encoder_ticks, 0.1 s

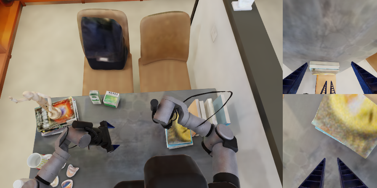R joints -65 -30 46 -92 -54 103 31, 395 -79 142, 12 -10 -99, -85 -53 -5, 29. L joints -17 65 -20 -112 85 65 -43, 335 188 126, 13 -49 -86, 97 25 0, 103. Camera 80 57 1268, 41 -2 -91, -6 -100 0
1308,1712,2577,1000,1434,3224,2398,29,1850,2784,1818,778,3019,2783,1557,103

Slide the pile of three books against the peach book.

1258,1753,2654,1116,1431,3189,2526,30,1850,2784,1819,778,3019,2783,1557,103
